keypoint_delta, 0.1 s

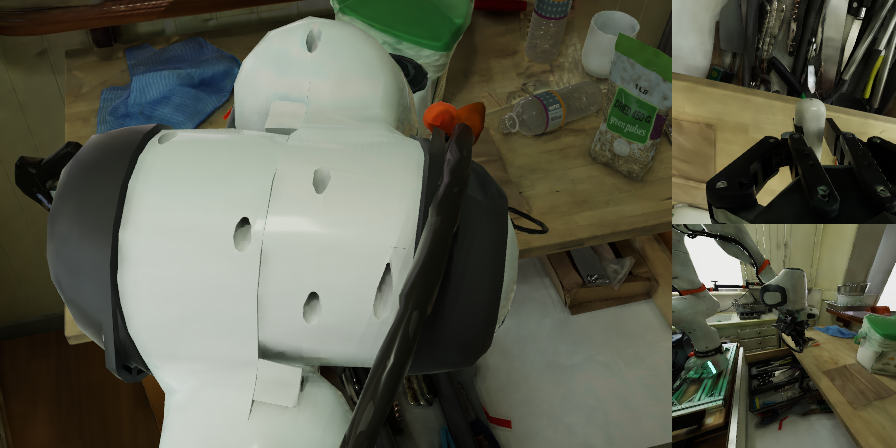R 32 790 666, -6 98 17, -90 2 -43, 28. Camera 860, 0 74 67, 100 0 0

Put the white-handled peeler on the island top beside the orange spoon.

R471520551475502482524500511
